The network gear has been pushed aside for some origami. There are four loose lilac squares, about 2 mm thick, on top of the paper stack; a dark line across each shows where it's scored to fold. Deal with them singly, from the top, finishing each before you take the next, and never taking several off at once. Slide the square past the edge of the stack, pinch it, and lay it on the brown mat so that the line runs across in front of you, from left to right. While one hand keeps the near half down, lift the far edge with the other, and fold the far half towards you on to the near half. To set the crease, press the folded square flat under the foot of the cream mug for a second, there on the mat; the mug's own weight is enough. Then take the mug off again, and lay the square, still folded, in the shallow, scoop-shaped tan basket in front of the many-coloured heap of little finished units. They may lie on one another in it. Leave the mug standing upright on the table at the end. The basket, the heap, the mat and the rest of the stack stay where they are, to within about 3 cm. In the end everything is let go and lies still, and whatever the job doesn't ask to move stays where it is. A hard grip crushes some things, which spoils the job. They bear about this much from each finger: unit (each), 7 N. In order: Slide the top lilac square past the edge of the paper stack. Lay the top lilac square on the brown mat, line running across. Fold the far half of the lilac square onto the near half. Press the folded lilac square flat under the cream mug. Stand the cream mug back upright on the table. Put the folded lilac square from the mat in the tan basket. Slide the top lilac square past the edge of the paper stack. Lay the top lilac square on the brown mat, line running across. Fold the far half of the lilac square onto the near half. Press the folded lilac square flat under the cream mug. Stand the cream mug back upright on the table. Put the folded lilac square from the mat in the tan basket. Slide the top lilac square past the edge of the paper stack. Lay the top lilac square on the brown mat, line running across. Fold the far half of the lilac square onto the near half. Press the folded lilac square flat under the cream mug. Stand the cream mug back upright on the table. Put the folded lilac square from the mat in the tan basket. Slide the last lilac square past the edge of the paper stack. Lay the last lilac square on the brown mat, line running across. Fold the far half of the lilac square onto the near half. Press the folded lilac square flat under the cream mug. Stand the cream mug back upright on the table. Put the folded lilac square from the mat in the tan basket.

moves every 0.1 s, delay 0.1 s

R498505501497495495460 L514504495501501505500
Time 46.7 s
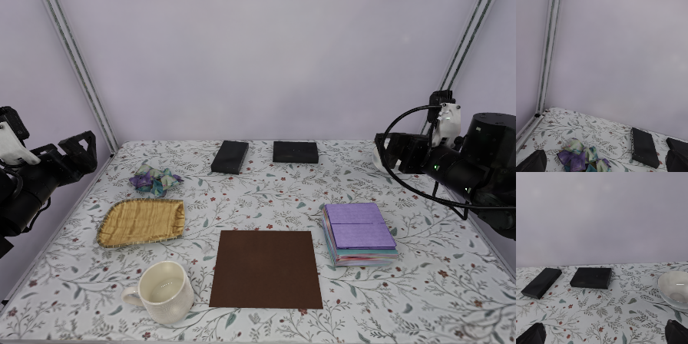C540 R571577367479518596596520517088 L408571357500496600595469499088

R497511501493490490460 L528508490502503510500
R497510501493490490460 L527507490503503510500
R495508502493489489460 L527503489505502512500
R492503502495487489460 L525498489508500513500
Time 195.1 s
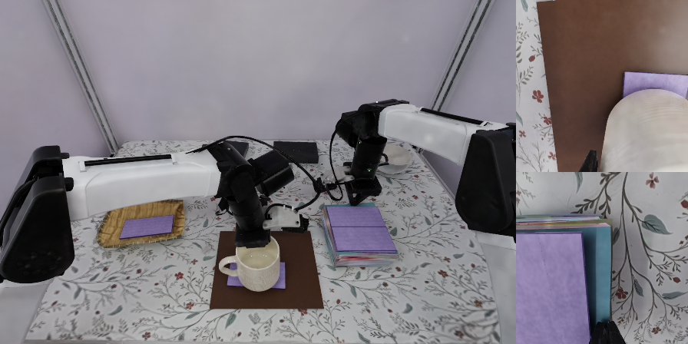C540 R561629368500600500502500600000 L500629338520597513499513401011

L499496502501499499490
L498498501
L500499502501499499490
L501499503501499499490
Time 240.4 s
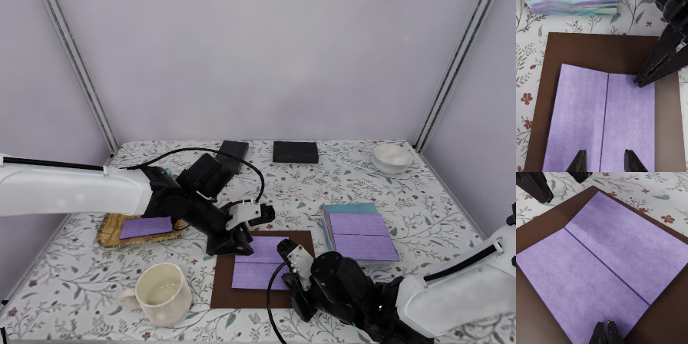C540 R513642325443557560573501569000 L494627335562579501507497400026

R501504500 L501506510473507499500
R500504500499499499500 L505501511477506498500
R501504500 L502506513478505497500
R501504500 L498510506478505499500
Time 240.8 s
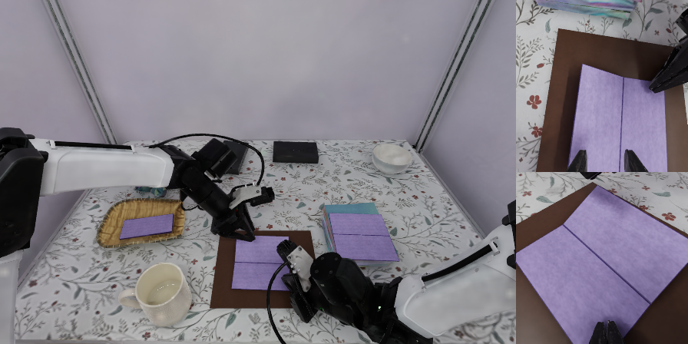C540 R513642325444557560573500569000 L495628344563577486505478403026

R501504500 L501511505479505498500
R501504500 L502510504480505498500
R501504500 L500510500482504498500
R501504500 L500509498484504498500
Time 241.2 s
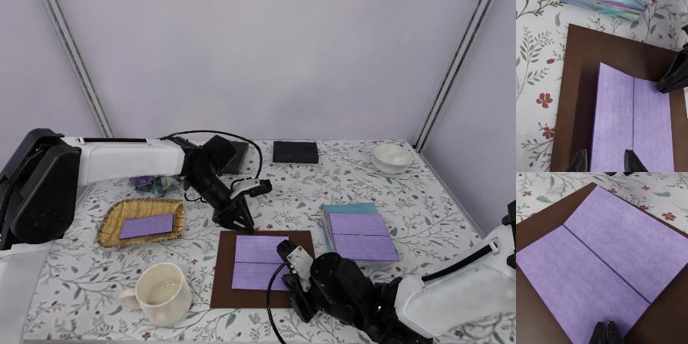C540 R513642325444557560573500569000 L495630349564573475504465406026

R500503499 L500509496486504498500
R500503499 L501509496487504498500
R500503499 L501509497488503498500
R500503499 L501509498488503498500
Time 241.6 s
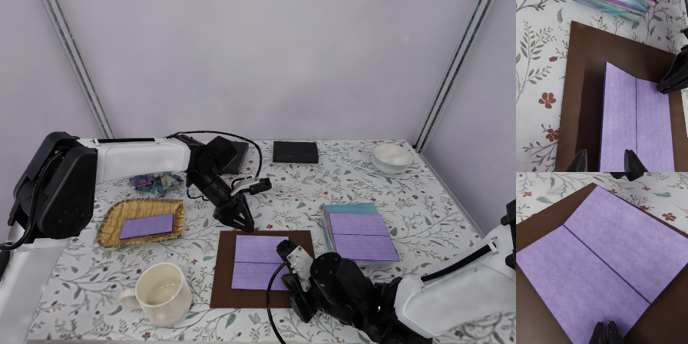C540 R513642325443557559573501569000 L495632351564570469503458409026

R501503499 L501508497489502498500
R502503499 L501506496490502498500
R502503499 L500505493492502498500
R502503499 L501503493493503498500
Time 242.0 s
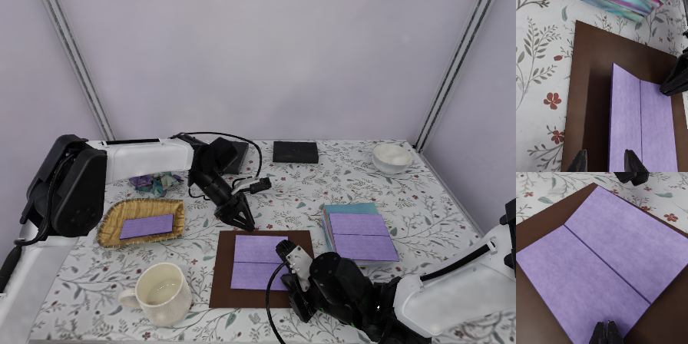C540 R512642325443557559572501569000 L495633353564569467503454411026

R502503499 L502503494494503498500
R502503499 L502503494494502498500
R502503499 L501504494494502498500
R502503499 L499504494495501499500
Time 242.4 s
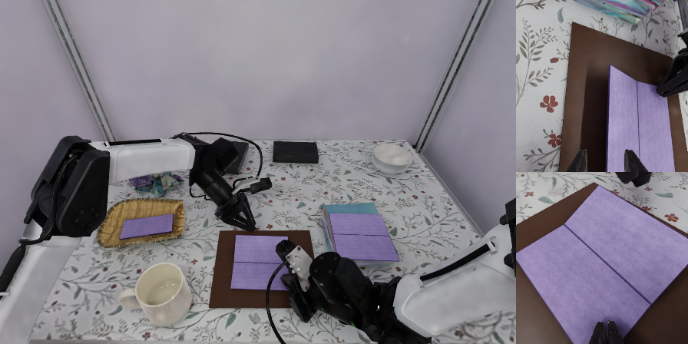C540 R512642325443557559572501569000 L495633352565567464501452412026

R502503499 L499502497
R502503499
R502503499
R502503499
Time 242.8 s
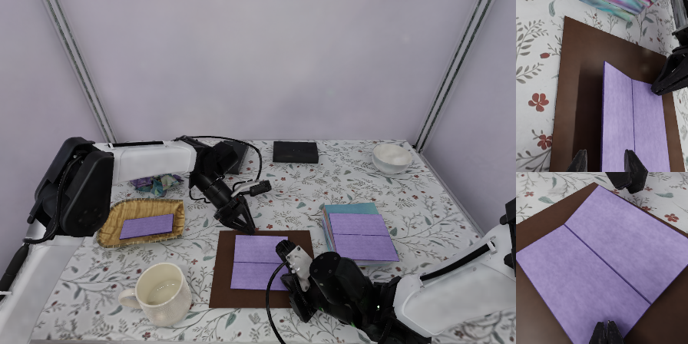C540 R512642325443557559572501569000 L495634351565565461500449414026

R502503499
R502503499
R501503500 L500505499498500500500
R500504500500500500500 L499511497494500500500
R500503501 L498515495492501500500
R500503500 L497517494490501501500
R501504500 L496513491490501501500
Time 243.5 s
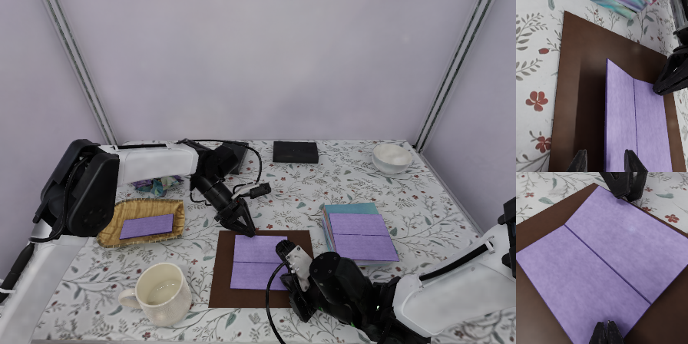C540 R512642325443557559572501569000 L495637350565563458499445417026

R501504500 L497507488490501500500
R501504500 L498501486491501500500
R501503499 L498499485491501499500
R501503499 L498500486492501500500
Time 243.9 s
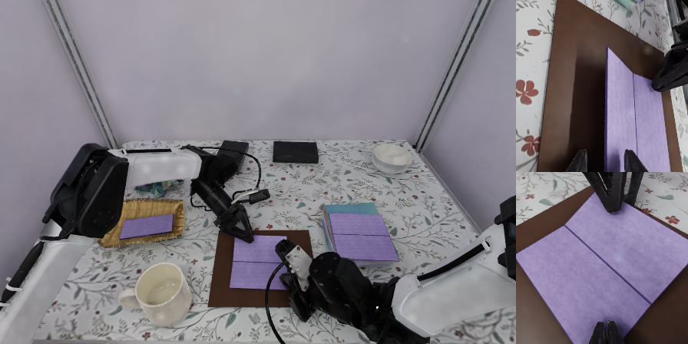C540 R512643325442556559572501569000 L494640348565559453499438421026

R502503499 L498501485492501501500
R502502499 L498496484493501501500
R502502499 L498489483495501501500
R502502499 L497482479497502502500
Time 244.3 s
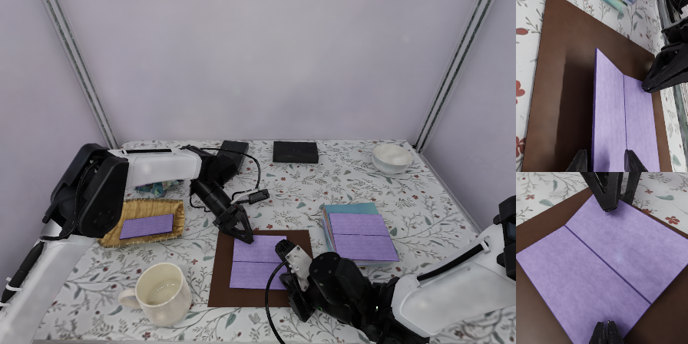C540 R512643325442556559572501569000 L494639347566556450498435424026

R502502499 L497475475500502504500
R502502499 L497468473503503504500
R502502499 L500463470506504503500
R502502499 L499469467509504504505
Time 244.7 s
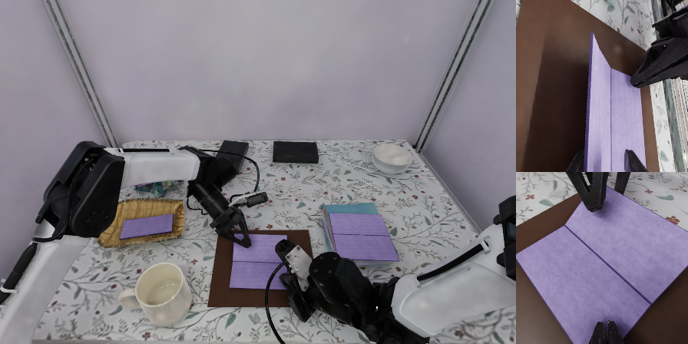C540 R512643325442556559572501569000 L493636342564556448498433426026

R502502499 L497480465509504506505
R502502499 L496492466511503507500
R502502499 L498498469513502506500
R498487501502500503500 L499500479513502505500
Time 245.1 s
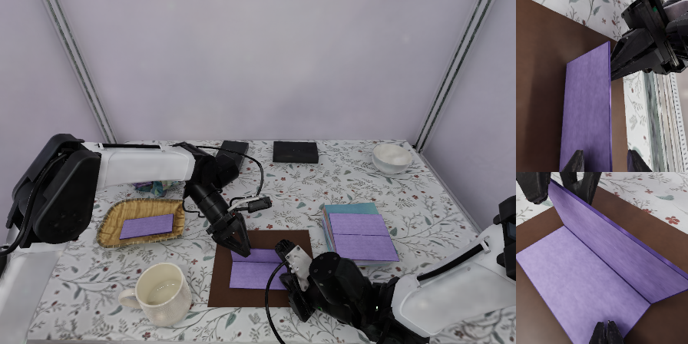C540 R512643325442556559572501569000 L493630331559561447497436423030

R495472503505500507500 L501498490514501504500
R493465504506500509500 L502497500513501503500
R486458496507497511500 L500499500513500503500
R477452490509494514500 L499499497513500502500
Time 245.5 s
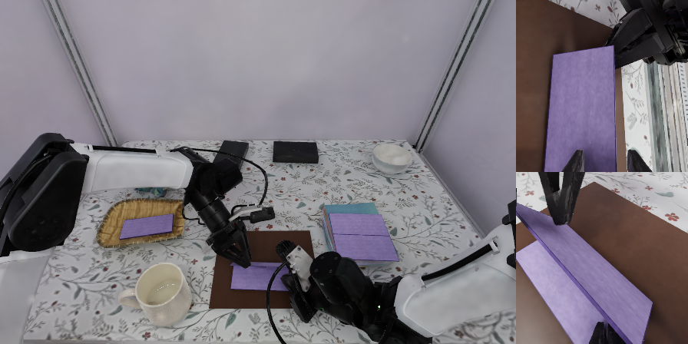C540 R513642324443558558572501570000 L493631327556566450497442419030

R487444491507491509500 L499499492515500501500
R499436495505489505500 L500499490516500500500
R503435501505490504500 L501498493515499499500
R511436506504490501500 L502502494516500502500
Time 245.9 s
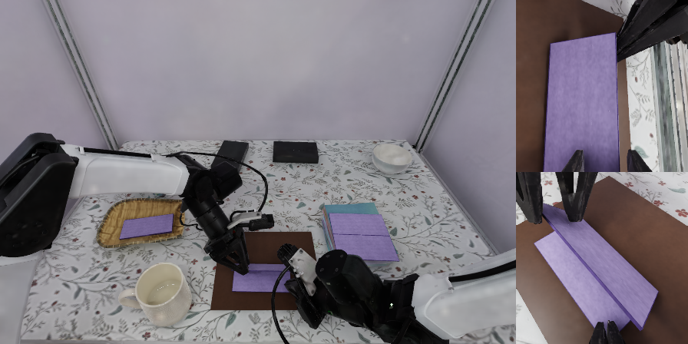C540 R515638320441562552566500575000 L492633324554571455497448415030

R514445506502488496500 L503507495518501505500
R509450506502489497500 L502508496516501506500
R511447509502487497500 L501511494518502508500
R514449511502485494500 L499513496520502509500
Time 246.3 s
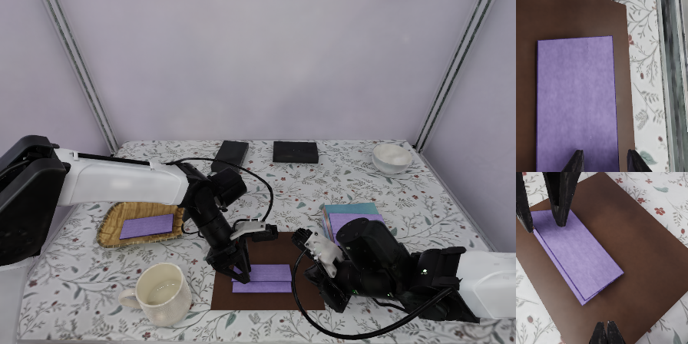C540 R524630320445571543560498580000 L493636321550577461496456410030

R519451521501484491500 L498511498524502511500
R520452528502482490500 L499508500527502511500
R518460533502481490500 L495487504525500509500
R517472536500480489500 L490470508522498507500
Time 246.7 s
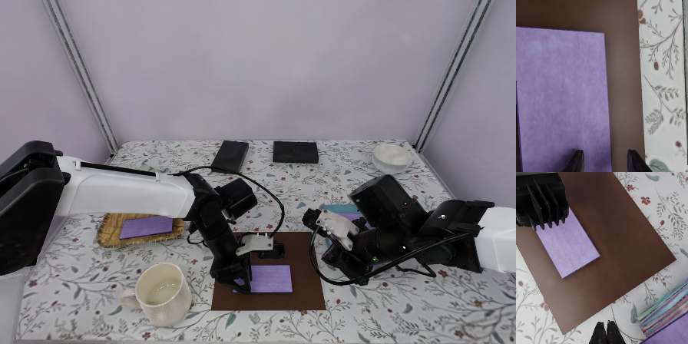C540 R534622326453582532552496586000 L493641318539587471495471405030

R509480529502483492500 L488467509516496505500
R506480529504484494500 L479463508514496505500
R504477531506485495500 L472463508513496506500
R504475540506485495500 L465460508514497506500
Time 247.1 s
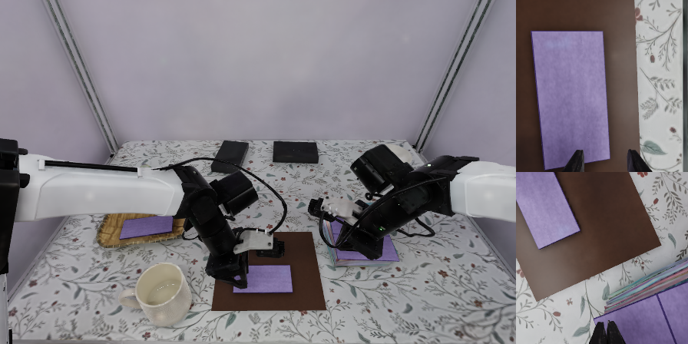C540 R542622332463591517539499592000 L491633319535592482496482402030

R500476538509489498500 L471468506512497505500
R502479536508489497500 L464473507512498506500
R504479535508489496500 L456481507511497508500
R507478544508488494500 L447484507512498509500
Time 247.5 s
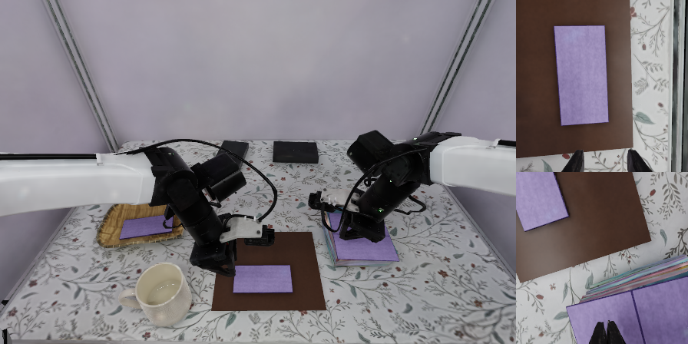C540 R545622338469595508530501596000 L484623320534594490497490401030

R506479542510491496500 L456486506511498508500
R508482539509491495500 L456488506512499507500
R510482538508490493500 L454494506512499507500
R512482546508489491500 L444499506512498508500
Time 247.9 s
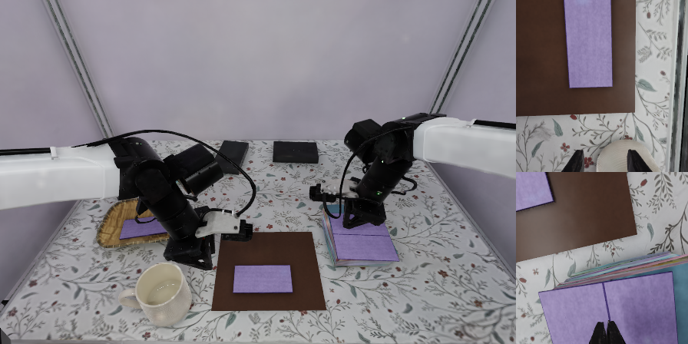C540 R549621345476597502522503598000 L473618320529595496499497400030

R510484542509492493500 L454497507511498507500
R512485538508491493500 L457496509512499506500
R511484534508491493500 L460498508511500506500
R510483538509491493500 L457502507511499507500
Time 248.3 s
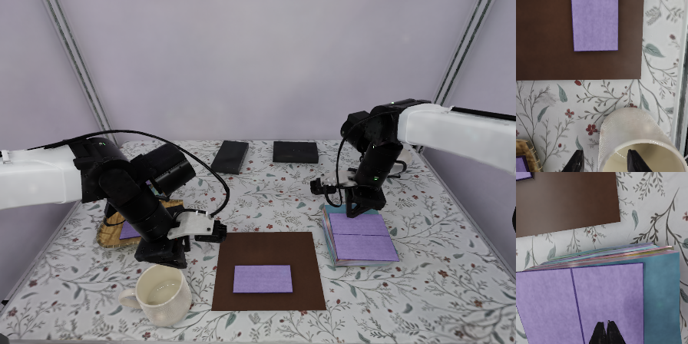C540 R553621352485599496514506599000 L461617321526597503500503400030

R510485537509493493500 L460500507510499506500
R509486532509494494500 L467499506510500506500
R508486530509494495500 L476501504508500505500
R507485529510495496500 L483503503506500505500
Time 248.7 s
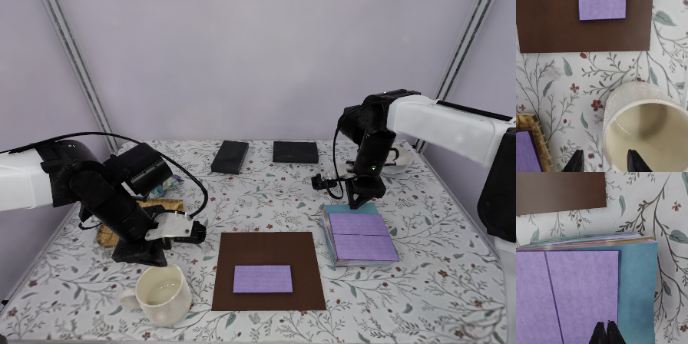C540 R556621358492599493508508599000 L452616322523597508500508400030

R505485529510495496500 L487503502505499505500
R504486529510496497500 L489503503505499504500
R504487528510496497500 L489502503504498504500
R504487528510497497500 L490502503504499504500
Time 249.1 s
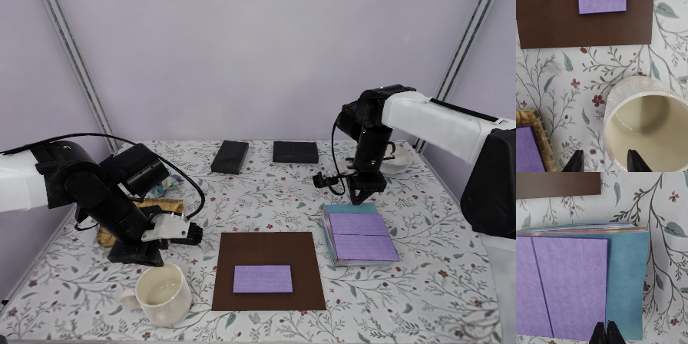C540 R558620361497600491504509600000 L451617321522597509499510400030

R504487527511497497500 L492501503504499503500
R502486525511497499500 L494500502503499502500
R500487522512498500500 L497500501
R499486522512499501500
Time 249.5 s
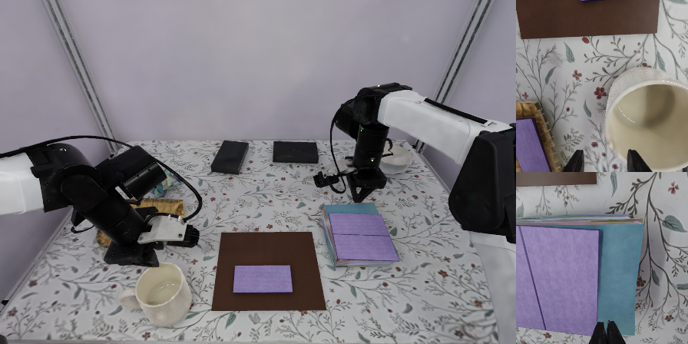C540 R560621363501599489502511599000 L449617322519597512499512401030

R498486522513499501500
R497486522513499501500
R497486523513499501500
R496487522512500501500
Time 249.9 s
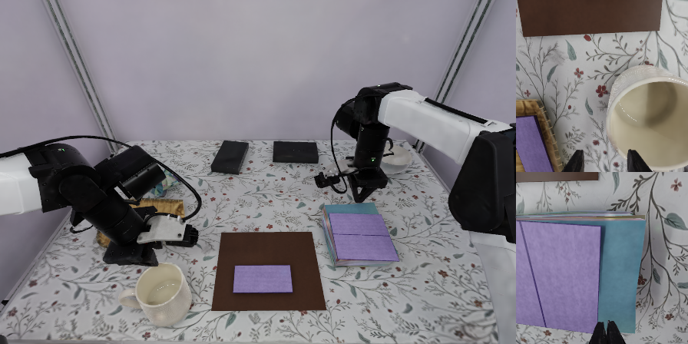C540 R561620363501599490501510599000 L448617322518597513500513401030

R496489519511500502500
R497493513507500502500
R498496507504500501500
R499496503
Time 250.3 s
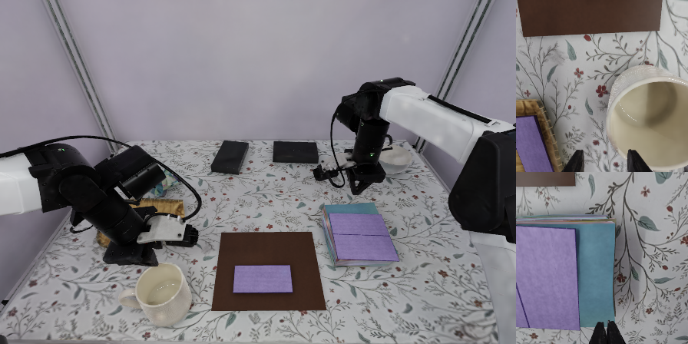C540 R560618368500600498501502600000 L448617322518597513500513401030

R499496501
R499496500
R499496499
R500497499
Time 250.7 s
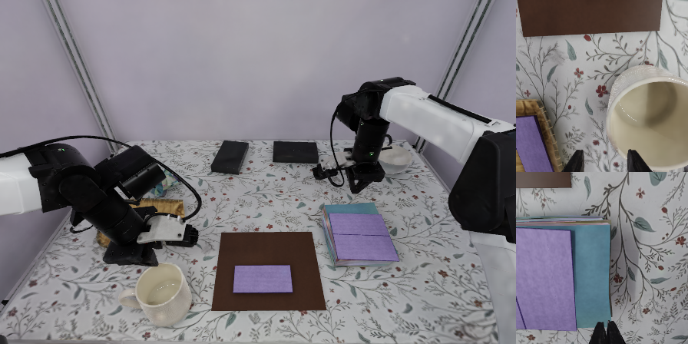C540 R559618368500600499501501600000 L448617322518597513500513401030

R500497499
R500497499
R500498499
R500498498
R500499498
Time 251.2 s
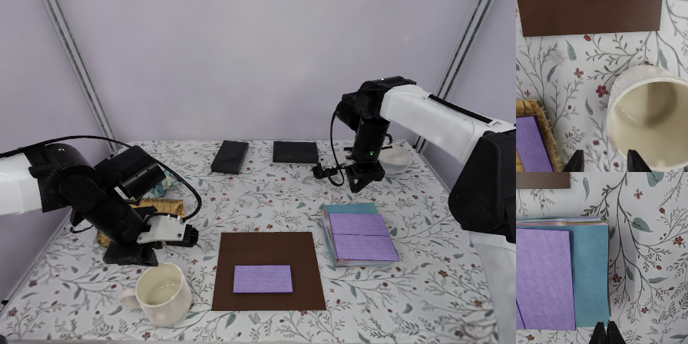C540 R559618368499600500501500600000 L448617322519597513500513401030

R500499498
R500499498
R500499498
R500499498
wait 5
L504512499
L508521499
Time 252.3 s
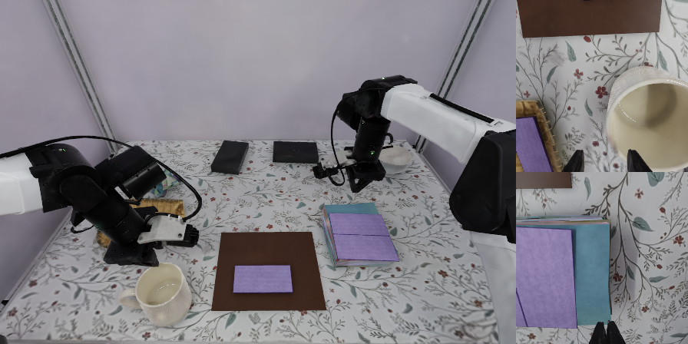C540 R559617368499600500501500600000 L449617322519597513500513401030

L509524498
L508524499
L508519502
L506517503
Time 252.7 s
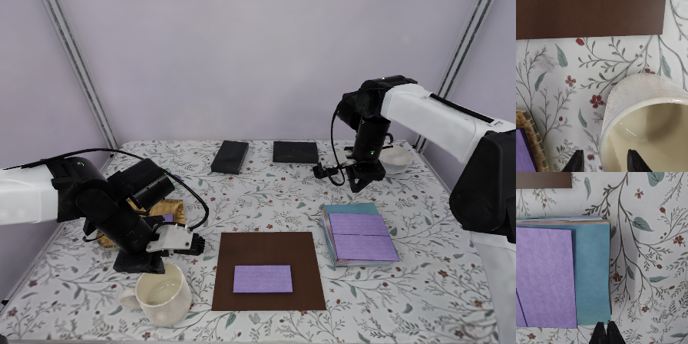C540 R559617368499600500501500600000 L450624322518598511500512401030

L505516502
L504514502
L503509501
L502509501
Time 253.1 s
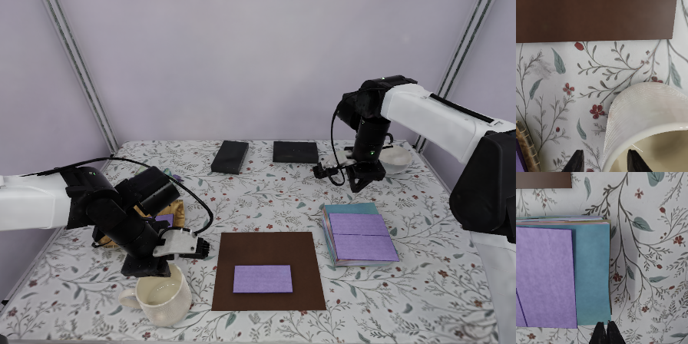C540 R559617368499600500501500600000 L452628323519597512501512401030

L501509500
L501511500
L501512500
L500509500
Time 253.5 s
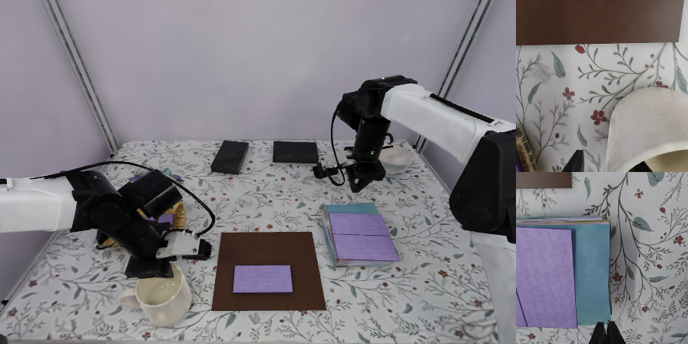C540 R559617368499600500501500600000 L453630323520597512501512401030

L500506499
L499503499
L499503498
L498503498
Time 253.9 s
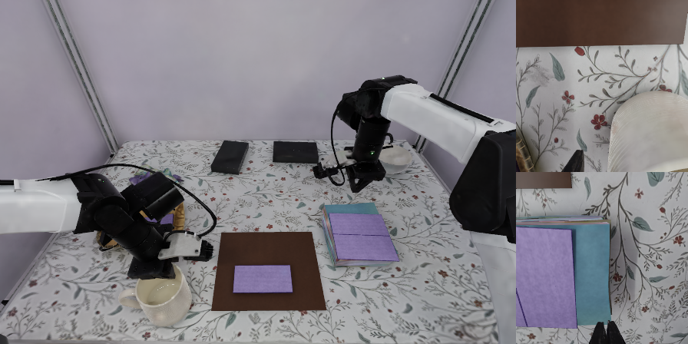C540 R559617368499600500501500600000 L453631324520597513501513401030

L498503498
L497502498
L498501499
L498501500
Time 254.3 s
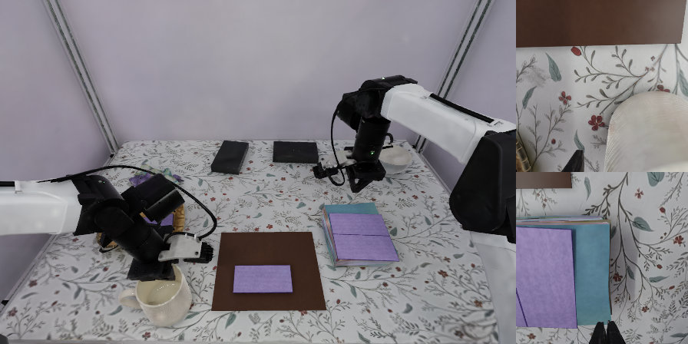C540 R559617368499600500501500600000 L453632323520597512500512401030

hold
hold
hold
hold
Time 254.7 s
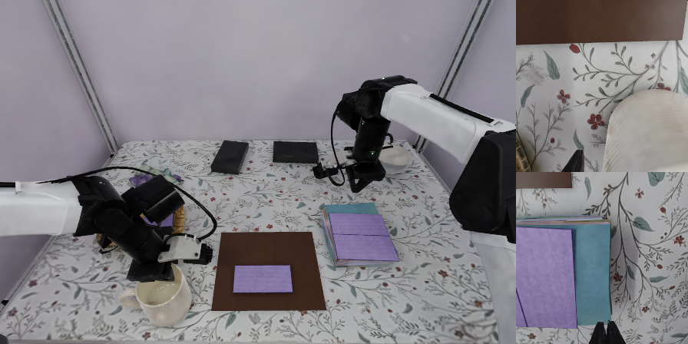C540 R559617368500600500501500600000 L453632323519597512500513401030

hold
R503509501500502500490 L500499501500500499469
R506518503500504501500 L500499501500500499469
R506523504501505501500 L501489500500500499484
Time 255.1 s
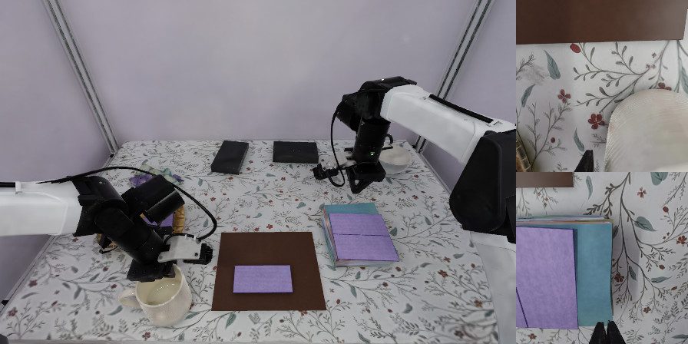C540 R560619367500600498501502600000 L453632323518597513500513401013

R507520509504506502500 L502480501500500500490
R504513512506505502500 L507466502500500499490
R502509512507504502500 L513452504501500499490
R500503512506503502500 L515455505
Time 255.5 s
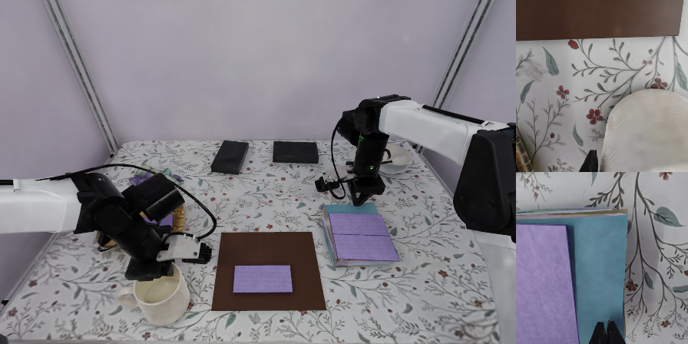C540 R562627366501600495504505600000 L453630323517598512500512401010

R500502509505503502500 L525467505501500497490
R500500508505503502500 L530483504
R500501506504502502500 L540490506499499499490
R500500506503502502500 L535490507
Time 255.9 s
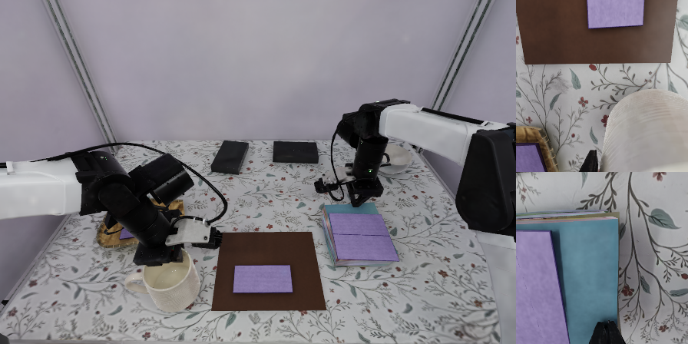C540 R562629367500600497505503600000 L460622325519597513499514401010

R500500506502502501500 L537488509501499496490
R500499506502502501500 L540486511502498496490
R500500506502502501500 L549486514503499495490
R500500506502502501500 L542488511502499495490
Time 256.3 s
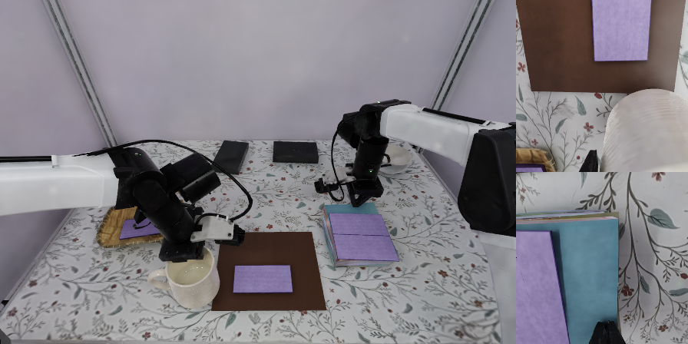C540 R562629367500600498505502600000 L470623327519597513499513401010

R501500506502502501500 L540488510502499496490
R501499505502502501500 L542487512502498495490
R500500505 L551486514503499495490
R500499503 L541487510502499495490
